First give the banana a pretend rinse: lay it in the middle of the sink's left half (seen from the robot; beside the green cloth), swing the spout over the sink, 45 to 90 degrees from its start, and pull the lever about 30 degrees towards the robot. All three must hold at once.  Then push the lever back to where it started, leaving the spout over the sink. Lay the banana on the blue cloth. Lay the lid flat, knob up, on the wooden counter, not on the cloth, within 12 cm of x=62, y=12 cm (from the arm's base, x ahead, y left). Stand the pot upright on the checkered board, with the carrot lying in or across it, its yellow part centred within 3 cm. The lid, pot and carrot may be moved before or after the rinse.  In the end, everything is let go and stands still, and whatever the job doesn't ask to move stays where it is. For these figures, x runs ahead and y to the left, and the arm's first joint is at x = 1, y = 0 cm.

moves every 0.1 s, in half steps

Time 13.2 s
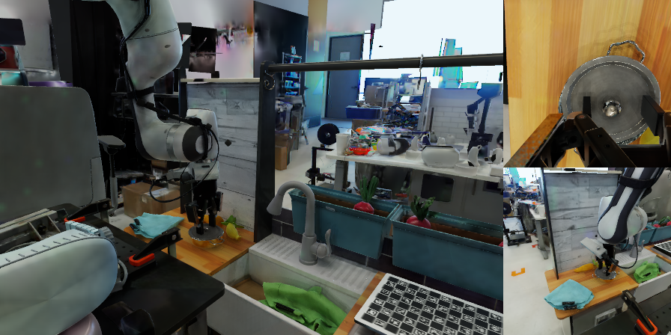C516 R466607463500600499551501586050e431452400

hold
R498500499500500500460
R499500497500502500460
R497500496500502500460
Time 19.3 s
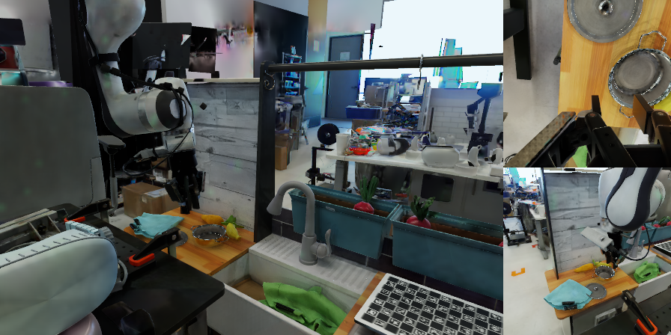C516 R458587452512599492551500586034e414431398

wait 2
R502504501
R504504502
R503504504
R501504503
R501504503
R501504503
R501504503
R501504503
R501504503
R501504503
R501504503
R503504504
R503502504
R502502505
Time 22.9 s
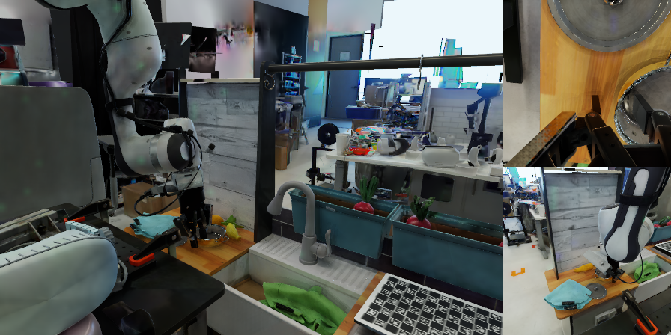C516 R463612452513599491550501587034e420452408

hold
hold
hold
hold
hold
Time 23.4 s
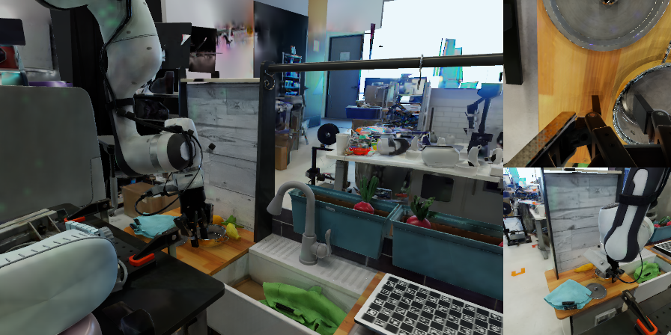C516 R463612452513599492551500586034e420452408

hold
hold
R496500500
hold
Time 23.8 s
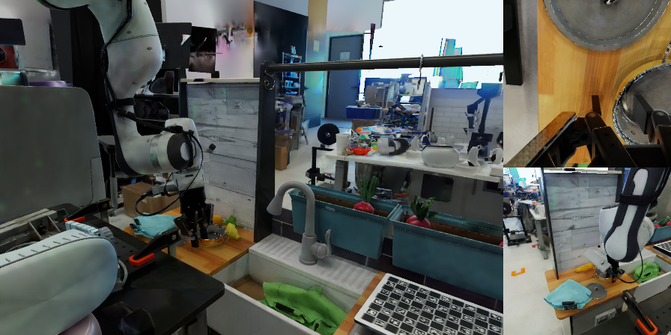C516 R463612452512599492551500586034e420452408

R498500499501500503466
R498500499501500503466
R501500498500500500469
R501498498500500500479
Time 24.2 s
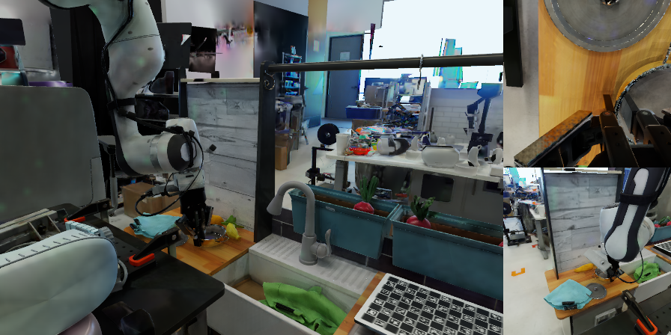C516 R463612452512599493551500586011e421452407

R500498500500500500488
R498500499500500500491
R497502496500500500491
R497502496498500499491
R497502496
R497502496
R497502496
R497502496
R491474491
R485446486
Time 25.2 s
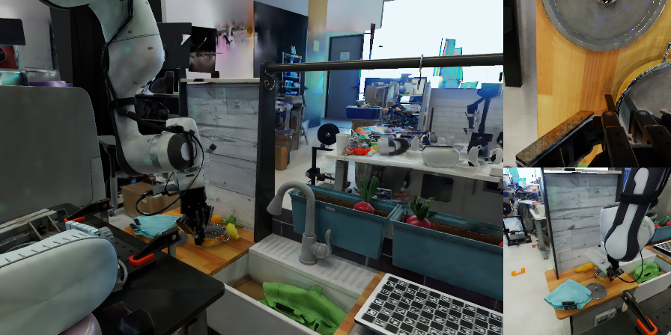C516 R463611452512599493551500586009e421450407

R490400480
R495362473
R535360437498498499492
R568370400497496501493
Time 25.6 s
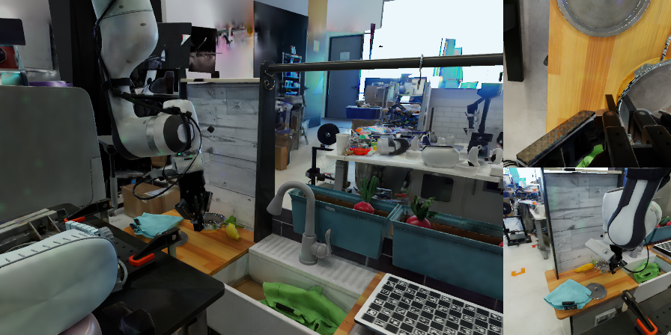C516 R465598450513599494550499587007e420441402

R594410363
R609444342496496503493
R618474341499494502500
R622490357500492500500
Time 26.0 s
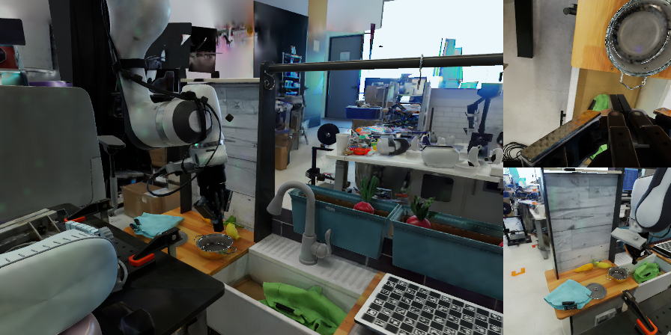C516 R482591428511599492549501587000e427433391

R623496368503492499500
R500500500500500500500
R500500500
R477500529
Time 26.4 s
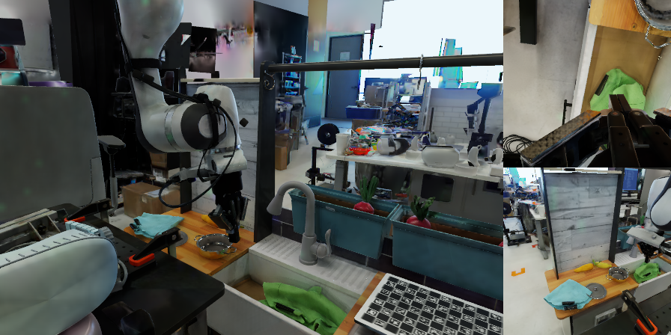C516 R489591418511599493547501588000e432433385

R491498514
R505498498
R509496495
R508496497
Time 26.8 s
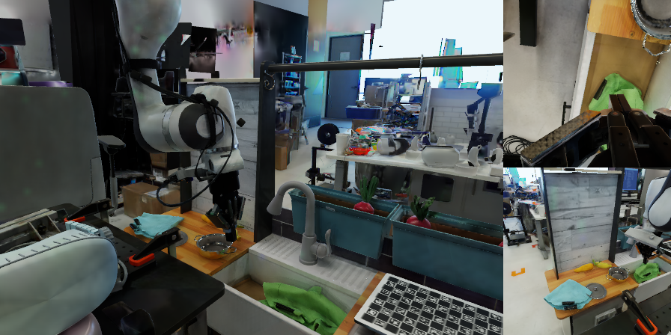C516 R488591419511599492547501588000e431433386

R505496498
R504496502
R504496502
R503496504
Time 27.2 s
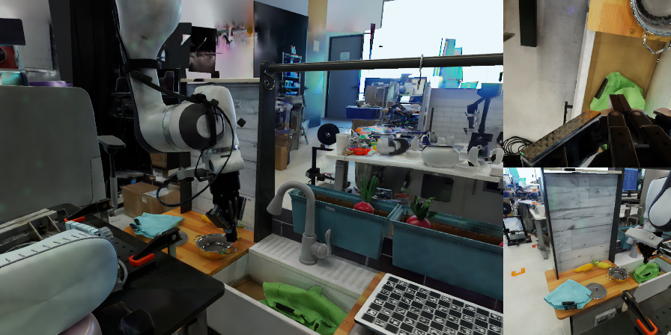C516 R488591419511599492549501587000e431433386

R503496504
R485490513500498500534
R466484519500500500534
R439480544500502500531
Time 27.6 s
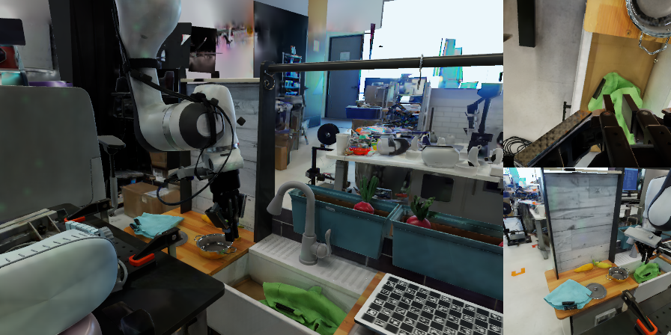C516 R488591420511599493549501587012e431433386

R413478562498502499522
R396476574498504499513
R389476575
R406480562
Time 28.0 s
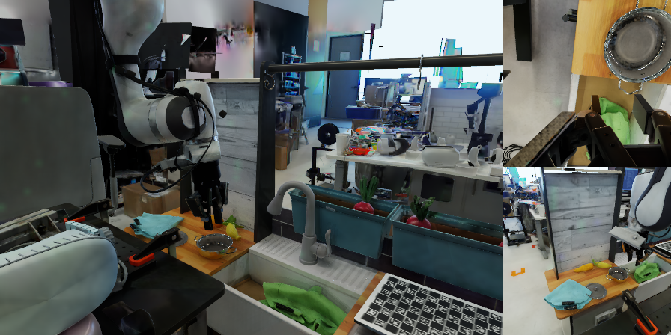C516 R474588434512599494550499587034e422430392

R426486549498504499500
R458490522
R479494501
R493496488
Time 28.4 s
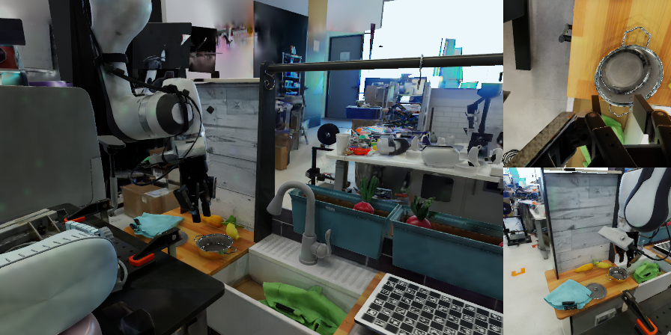C516 R468587440513599494551499586034e417430395

R496496485
R493496486
R491496491
R491496496
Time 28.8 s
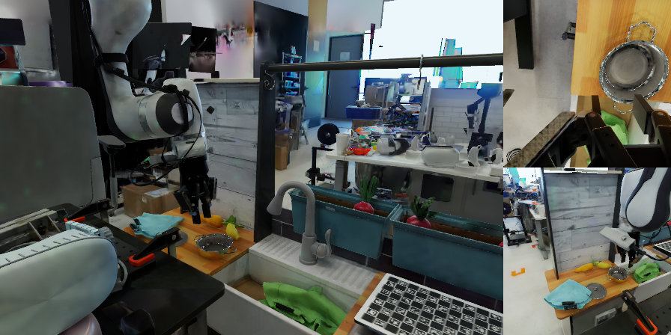C516 R468587438512599493552499586034e417429395

R492496498
R496496500
hold
hold
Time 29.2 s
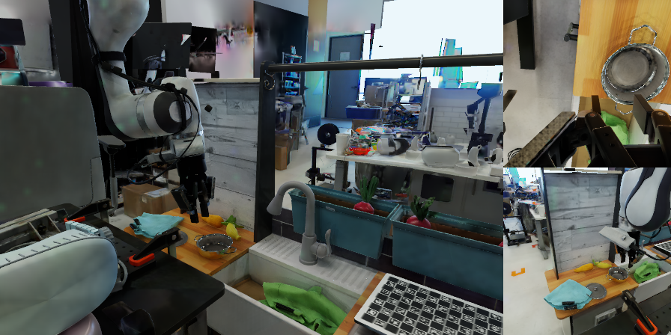C516 R467587438512599493552500586034e416429395

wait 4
R507524503
R513548506
R518586504
R524620505
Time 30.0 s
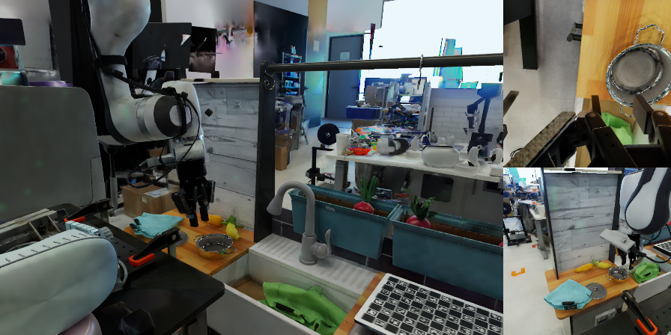C516 R466590437512599491552501585034e417432397

R528628507
R528626507
R526604506
R523584507
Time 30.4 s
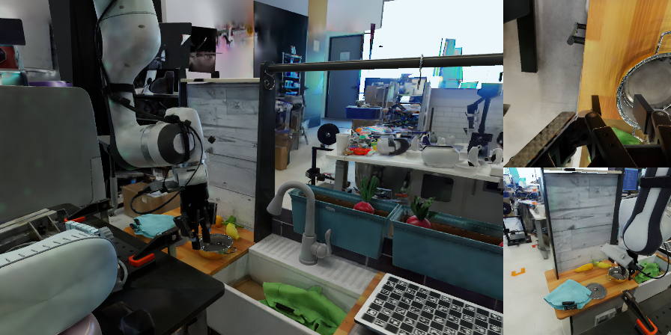C516 R468605435511599490552502585034e421443403

R520560510
R517542510
R515530511
R514522513
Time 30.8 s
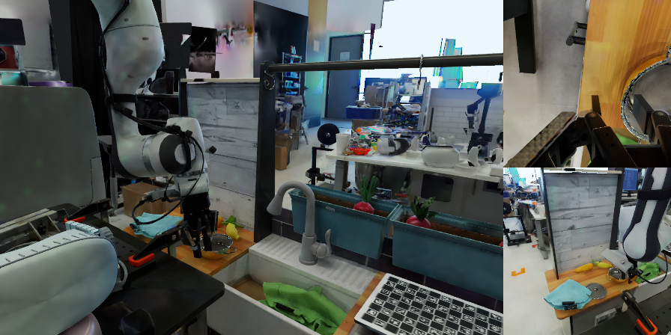C516 R468609434512599490552502585034e422447404

R514518513
R512518512
R512518512
R510518511
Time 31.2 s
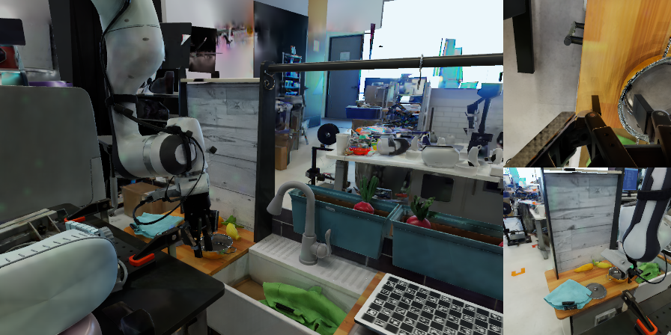C516 R469610435512599491552501585034e423447404

R509518509
R505516507
R502510505
R497504505
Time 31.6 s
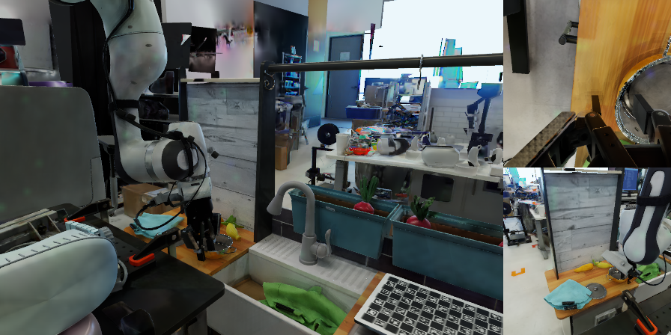C516 R470612435513599492551500586034e424450405

R496498505
R496496503
R497494501
R498496499
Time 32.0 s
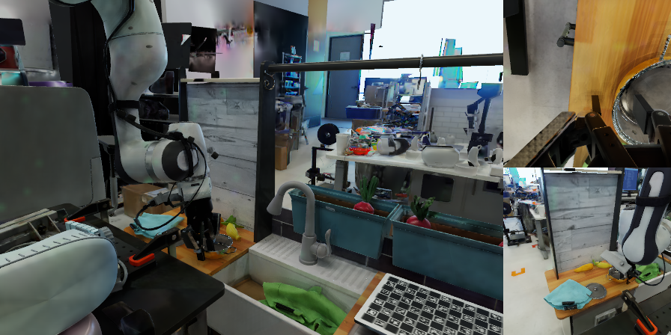C516 R470612436513599493551499586034e424450405

R499496497
R499496497
R499496497
R499496497
R497496496
R497496496
R497496496
R497496496
R497496496
R497496496
R497496496
R497498496
R497498496
hold
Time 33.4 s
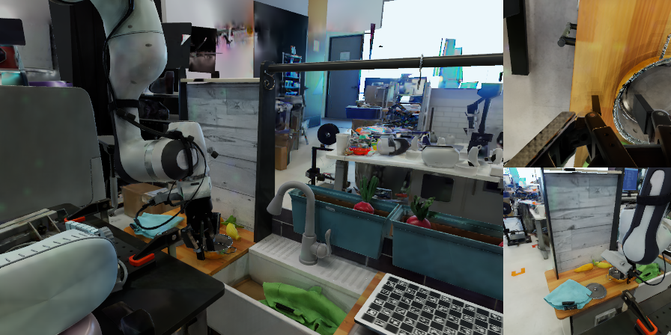C516 R470612436512599493551500586034e424449404

hold
hold
hold
hold
R500500500497500501466
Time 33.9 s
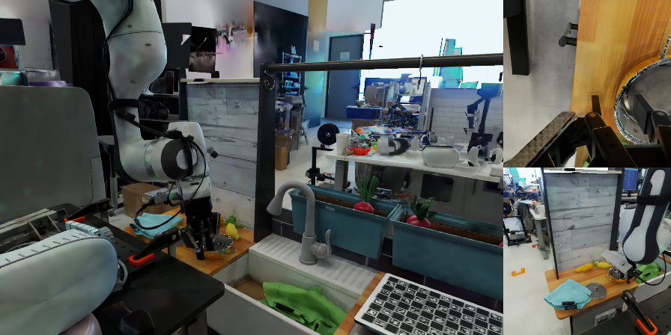C516 R470612436512599493551500586033e424449404

R500500500497500501466
R501500503497500501469
R501500503500500500478
R503502504500500500488
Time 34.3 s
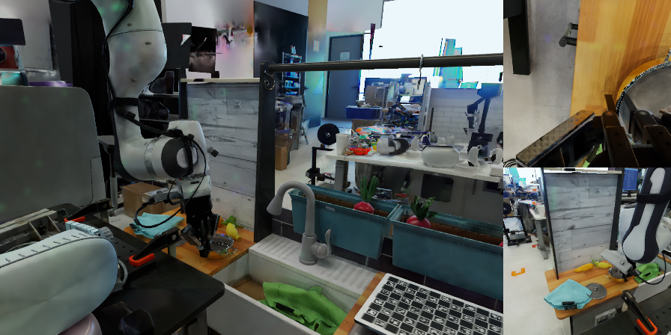C516 R470611436512599493551500586008e424449404

R502506501500500500491
R501508498500500500492
R501508498500500500492
R501508498
R501508498
R501508498
R501508498
R498500495
R495490491
R498482495
R501474498
R501474498
R501474498
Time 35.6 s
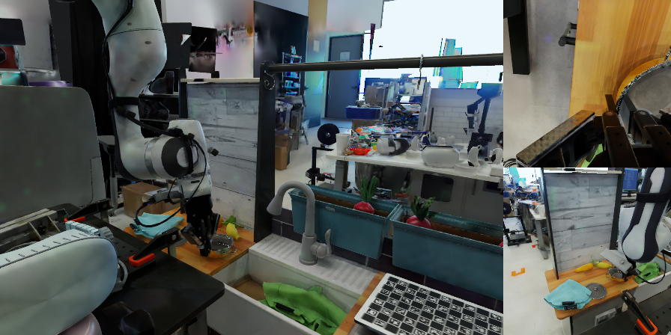C516 R470611436512599493551500586008e424448404

R499476497
R499476497
R498476499
R500480500
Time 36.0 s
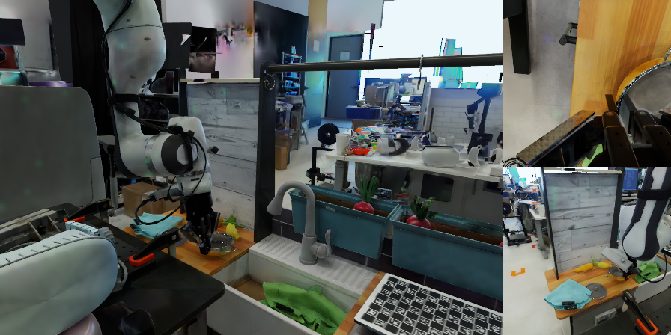C516 R470609436512599493551500586008e423447403

R500488500
R500496500
hold
R500504500
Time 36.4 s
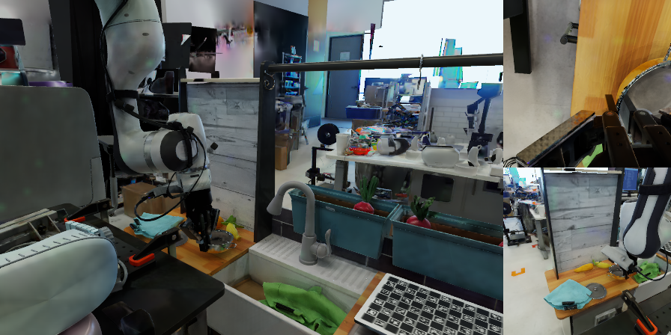C516 R470607436512599493551500586008e423445403

R502504501
R501504503
R501504503
R501504503
R501504503
R501504503
R501504503
R501504503
R503504504
R503504504
R503504504
R503504504
R503502504
R503502504
R504502502
hold
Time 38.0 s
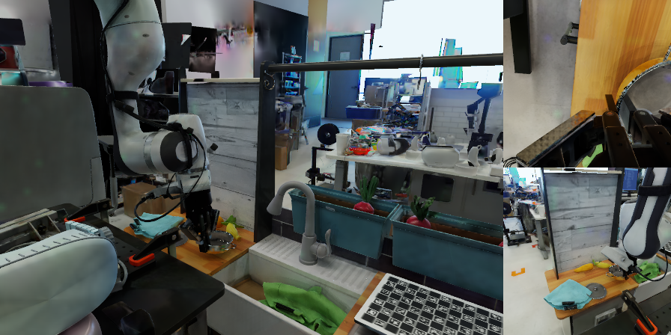C516 R469608436512599492551500586008e423446403

hold
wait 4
R495472496
R491446491
R496412485
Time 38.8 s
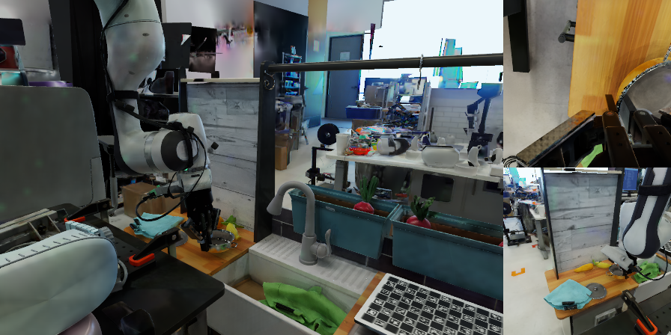C516 R471606436513599493551499586008e423444402

R500382476
R525384448496498503492
R546396422496496505492
R569432402496494505492
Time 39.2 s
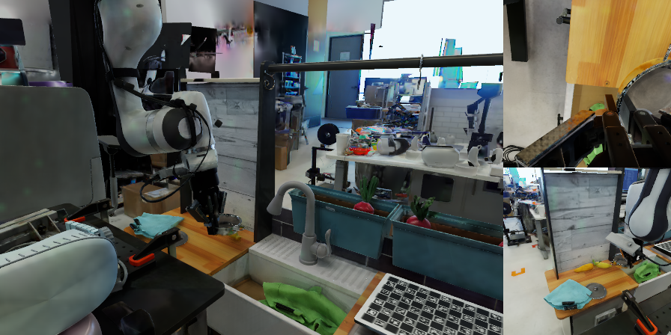C516 R477593433515599494550498586008e422435397

R582464393497494507492
R587484388497494507492
R582494393497494505492
R582492406499492506492
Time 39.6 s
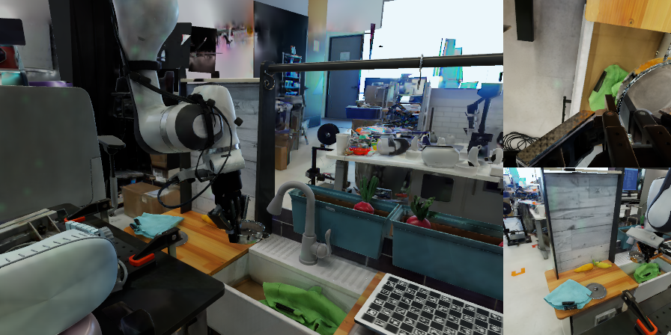C516 R492590416514599492549500587008e430433388

R584492416500490504492
R590494423500490504492
R593498421500490504492
R595502421500492504492
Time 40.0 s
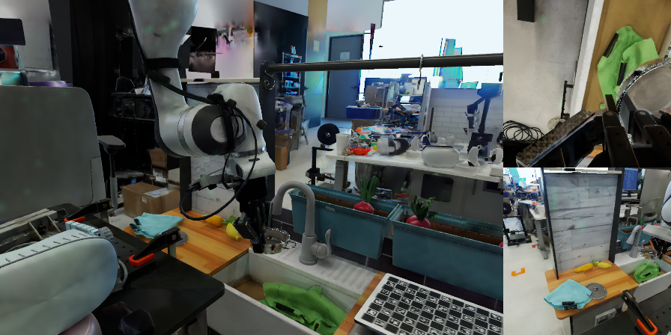C516 R506589402514599493546499589008e438434379

R597504422500492504492
R601504424498492504492
R602504427497490505492
R604504430499490506492
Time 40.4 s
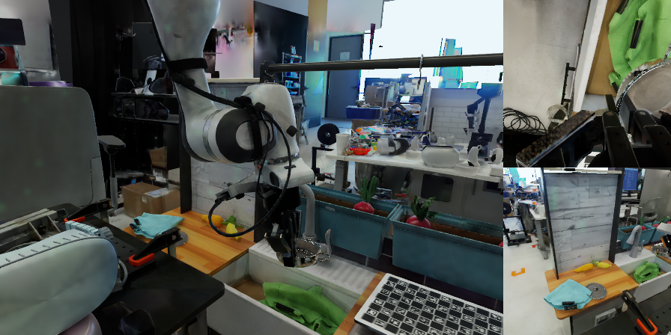C516 R522589390515599493544500590008e445437370

R608504432499490506492
R612502432500492504492
R614502433500492504492
R615504435500492504492
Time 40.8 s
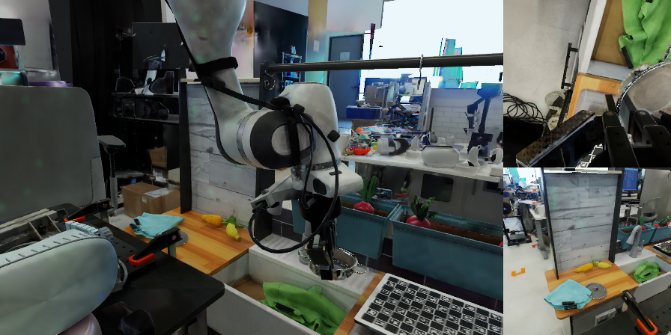C516 R538589378515599493540501591008e451443362

R617504436502492505492
R618504439502494505492
R621504438503494504492
R621502436503494504492
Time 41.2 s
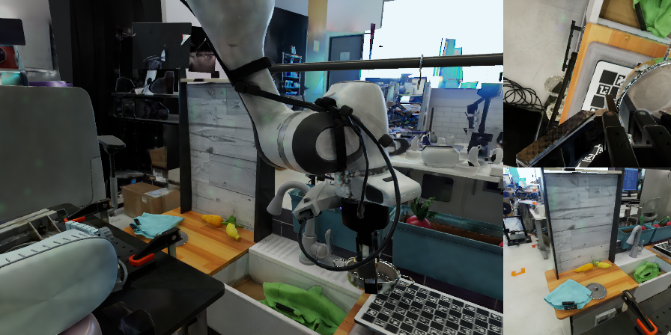C516 R554588368515599492537502593008e457451355

R620502435503494504492
R597528445505496504492
R574554456505498504492
R541568475505498504492
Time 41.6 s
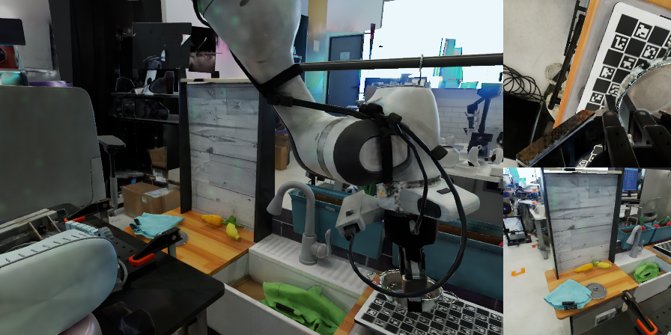C516 R567591359514599493535502594008e461461350

R516570490
R503552499
R502528501
R506508501
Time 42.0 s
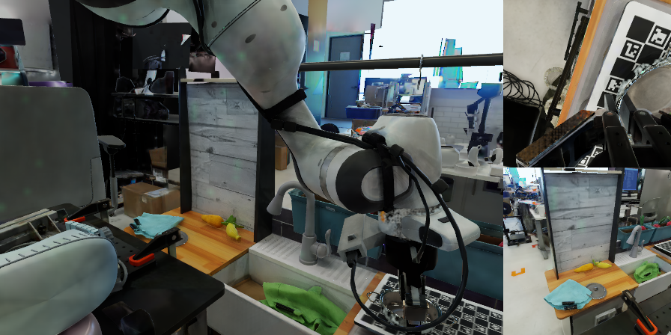C516 R567599358513599493535502594008e462469350

R507500499
R504502497
R504500497
R504500497
R504500497
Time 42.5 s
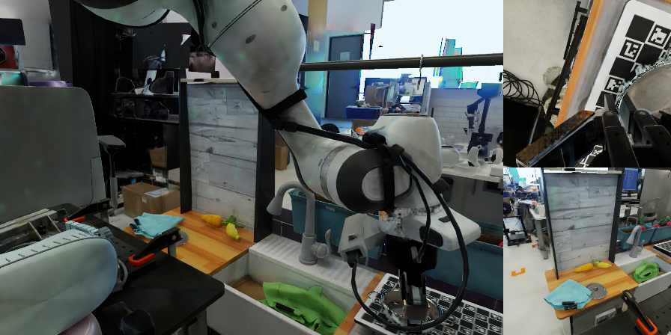C516 R567599358513599493535502594008e462469349

R504500497
R504500497
hold
hold
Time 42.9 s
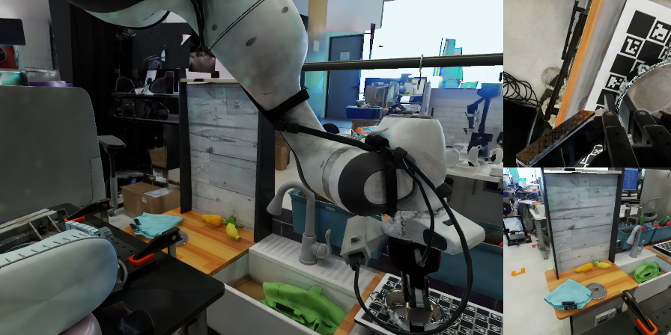C516 R568599358513599495535500594008e462470348

hold
R496498503
hold
hold
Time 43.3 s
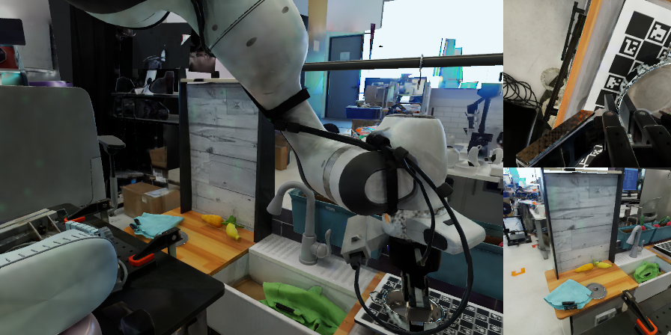C516 R568599358513599495535500594008e462470348

hold
hold
R487474498500500500540
R475450497500500500540
